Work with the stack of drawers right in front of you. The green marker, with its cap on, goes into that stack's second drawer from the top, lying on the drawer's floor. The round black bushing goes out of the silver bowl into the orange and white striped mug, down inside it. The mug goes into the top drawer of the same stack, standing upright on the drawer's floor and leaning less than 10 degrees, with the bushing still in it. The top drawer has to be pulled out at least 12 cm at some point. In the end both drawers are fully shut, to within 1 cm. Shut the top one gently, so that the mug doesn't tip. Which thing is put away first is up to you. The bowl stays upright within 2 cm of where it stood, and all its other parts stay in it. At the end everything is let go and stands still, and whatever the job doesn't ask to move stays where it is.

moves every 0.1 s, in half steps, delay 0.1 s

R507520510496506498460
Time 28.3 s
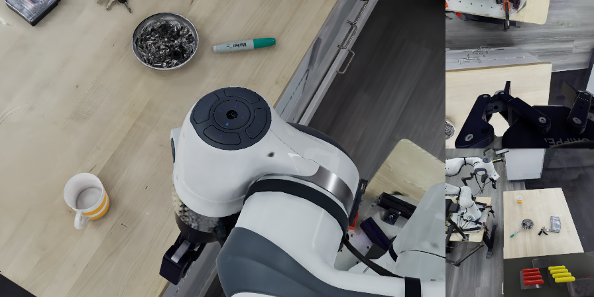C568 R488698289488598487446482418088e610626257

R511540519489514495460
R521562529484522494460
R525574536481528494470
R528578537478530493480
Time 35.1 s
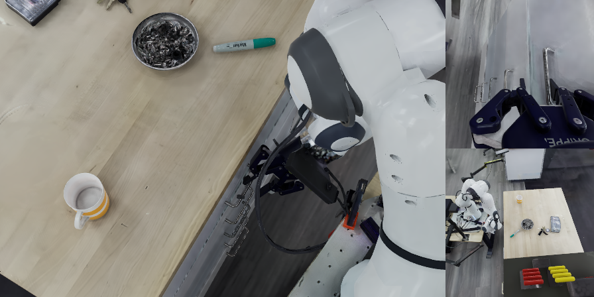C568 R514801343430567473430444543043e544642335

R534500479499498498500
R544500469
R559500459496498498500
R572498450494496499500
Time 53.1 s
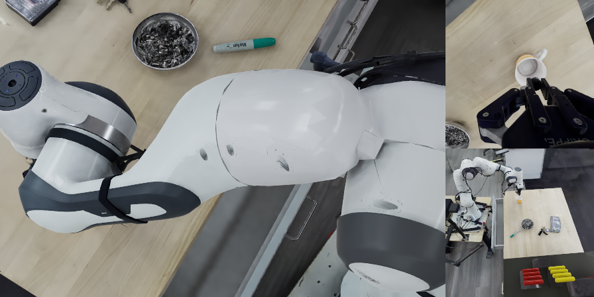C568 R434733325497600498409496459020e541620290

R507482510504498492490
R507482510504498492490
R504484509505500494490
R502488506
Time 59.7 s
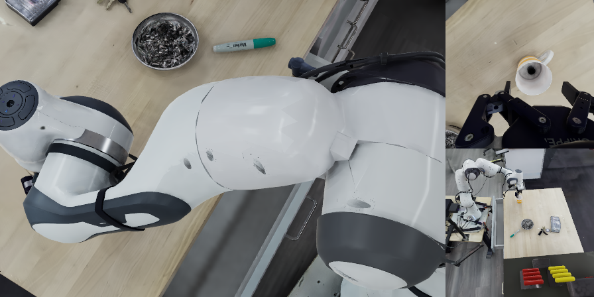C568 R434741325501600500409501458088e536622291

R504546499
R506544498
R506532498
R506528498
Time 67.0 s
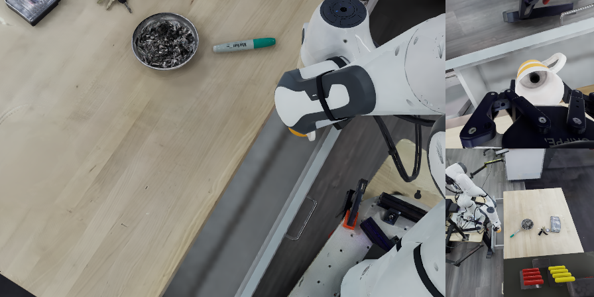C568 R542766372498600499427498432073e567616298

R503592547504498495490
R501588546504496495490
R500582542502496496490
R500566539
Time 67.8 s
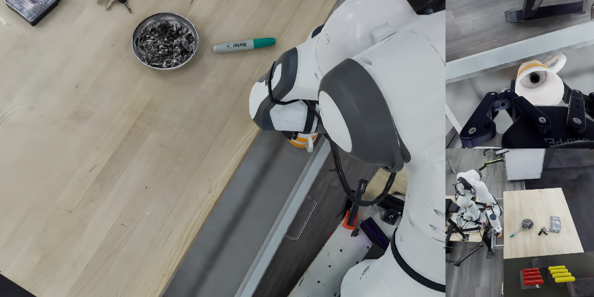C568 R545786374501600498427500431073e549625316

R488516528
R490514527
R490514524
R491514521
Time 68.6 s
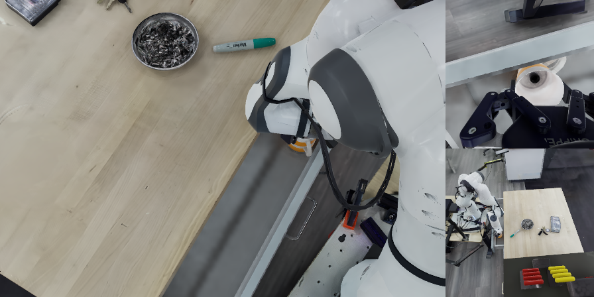C568 R545792374501600498427500431073e547629321

R490500524
R490500524
R490500524
R490500524
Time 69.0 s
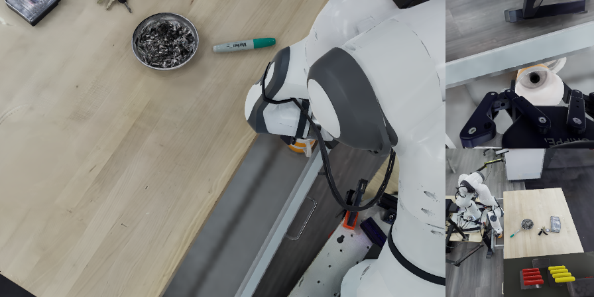C568 R544792374501600499428500431073e547629322

R492500520
R495500513
R496500505
hold
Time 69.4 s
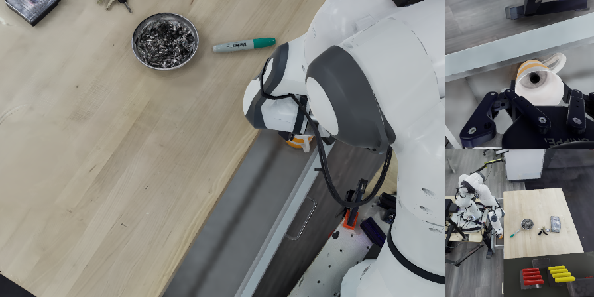C568 R543792377500600500428500431073e547630323

hold
hold
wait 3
R500498497500500500515
R500498497500500500515
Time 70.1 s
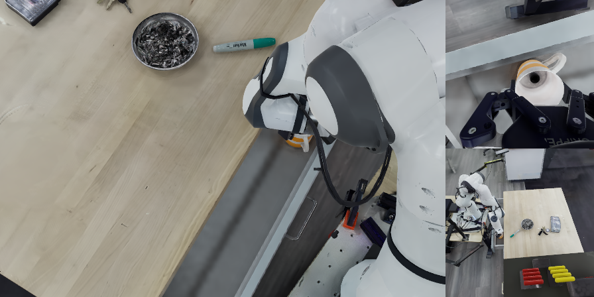C568 R543793377500600500428500431073e547630323

R500498497500500500515
R500498497500500500508
hold
hold
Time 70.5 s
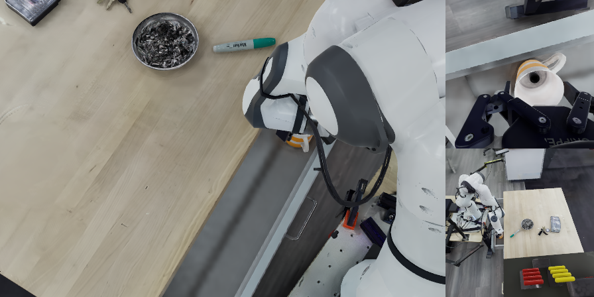C568 R543793377500600500428500431088e547630322

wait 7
R497472492
R493446483
R492404481
R491370477
R513374476494498499472
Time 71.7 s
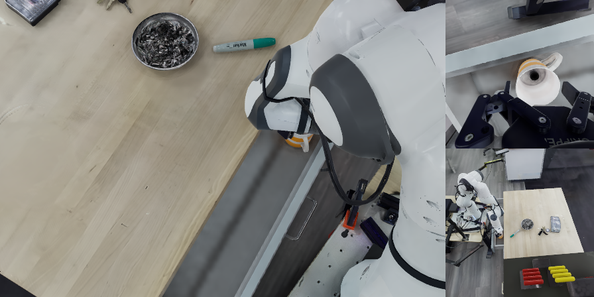C568 R544786377502600501429502430088e549626317

R539390472492496499472
R569434473489494495476
R590468479490494492486
R597488481489492488500
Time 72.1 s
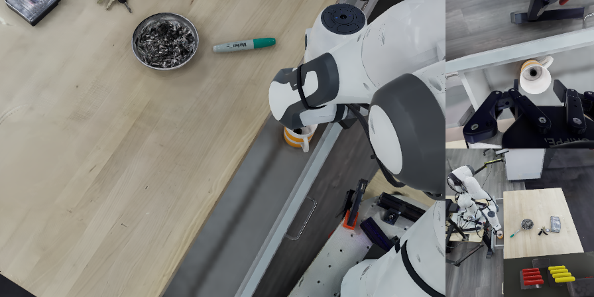C568 R549772376502600500431501427062e560618305

R602494485488488486500
R603492487490486485500
R604490488490486485500
R595504492490488490500
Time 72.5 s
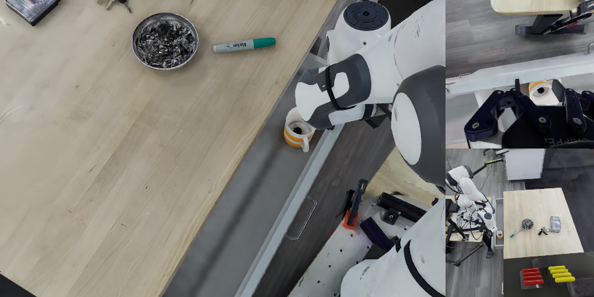C568 R564771373509599495436502423060e565617304

R584518498491490491500
R560542502494492492500
R543564506495496493500
R522566521497496492500
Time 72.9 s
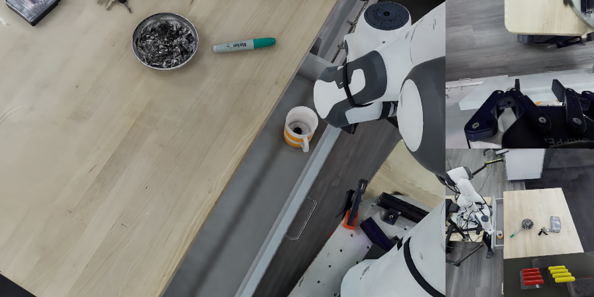C568 R572773371510599493438500421060e566617305

R507560531499496491500
R492540545500498493500
R481520553502502496500
R468510559508508504500
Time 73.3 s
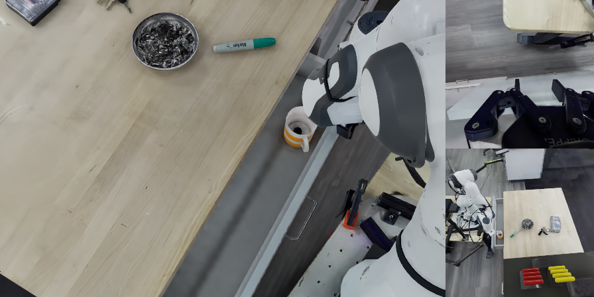C568 R570781373511599492439500421060e559621313

R460506562512512514500
R447504571517516520500
R442506577520518522500
R440508581521518527500
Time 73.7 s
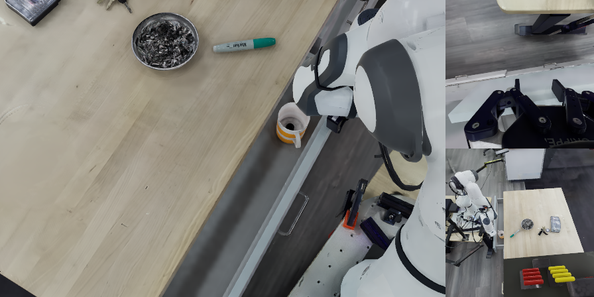C568 R564781377501600497433498426060e559622316

R440510581522516528500
R443512579522516531500
R446512577521514534500
R446514572521512537500
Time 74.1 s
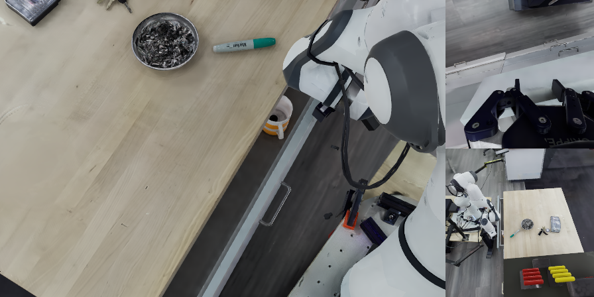C568 R557782383487599506428495431060e562623319

R443514569523512540500
R445516565521510537500
R447518564519508533500
R448520558513506525500
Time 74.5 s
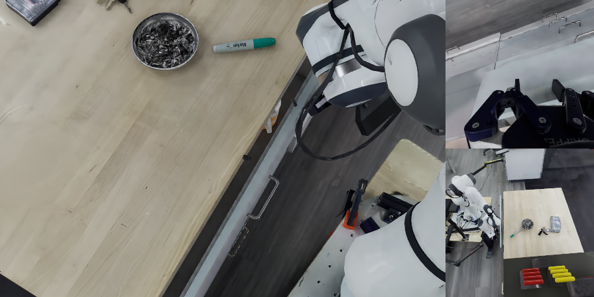C568 R552782388472594518425490435060e568625323

R445518553507502520500
R447514550503500515500
R446512545502500513500
R449508543502500510500
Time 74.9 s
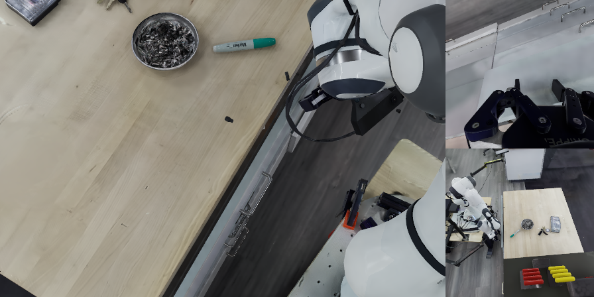C568 R549784392467592522425488436060e570628327

R453506538502502510500
R455502534501500509500
R457500533500500507500
R462500529500500507500
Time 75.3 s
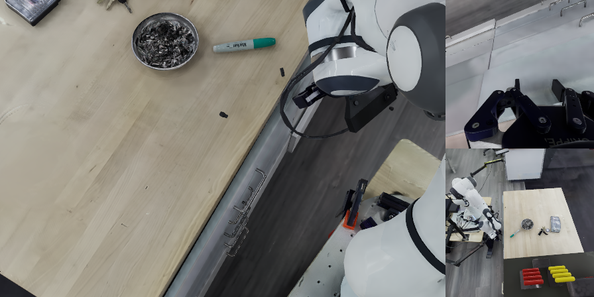C568 R546784394465591523425487436060e570629328

R465502527500500507500
R468504525499502506500
R470504523499502506500
R470504523499502506500
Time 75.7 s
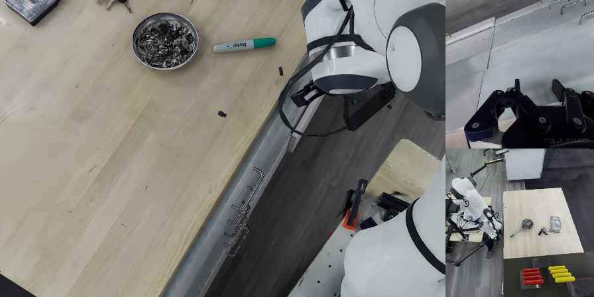C568 R545783394465591523425487435060e569629328

R470504523499502506500
R472504522499502506500
R478504518
R485504513
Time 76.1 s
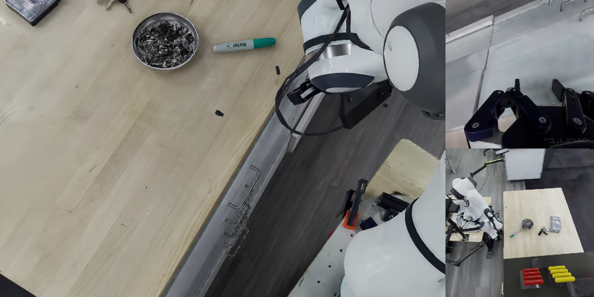C568 R542784396464590523425486436060e569629329

R493504507
R497502502
R497502502
R497502502
R514492488493508505484
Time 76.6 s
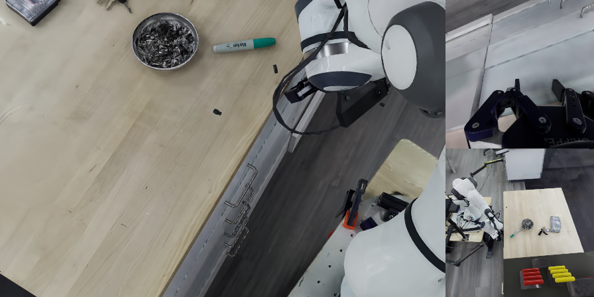C568 R541784397464590523424486436060e569630329

R529482475487516506484
R534482454486528508487
R538484432486538508500
R535490417487546506500
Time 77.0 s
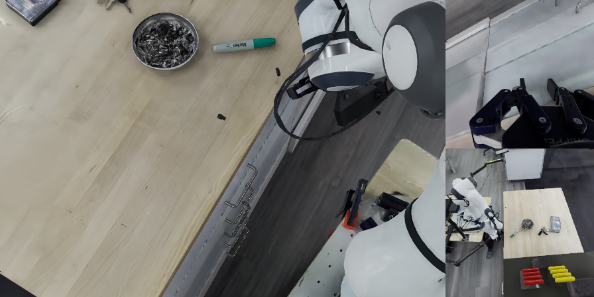C568 R542784395463590522418480447043e569629329

R528496412489550505500
R521500412488550504500
R518504411486548500500
R517512412482546498500
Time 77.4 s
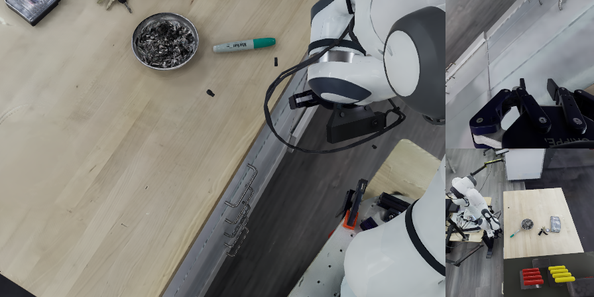C568 R543785387464590525409472470043e568628327

R515518414479546498500
R514526415474546498500
R514536415470546499500
R512546416466544500500
